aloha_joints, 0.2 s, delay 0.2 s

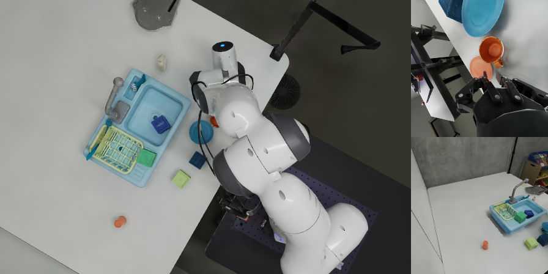R joints -18 53 -19 -107 24 119 81, 357 -251 30, -41 40 -82, 60 -56 -57, 34. Camera 391 -66 1319, 1 -4 -100, -88 -48 1
[-0.308, 0.918, -0.334, -1.874, 0.417, 2.085, 1.417, 0.39]

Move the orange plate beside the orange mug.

[-0.305, 0.914, -0.338, -1.884, 0.411, 2.084, 1.422, 0.39]
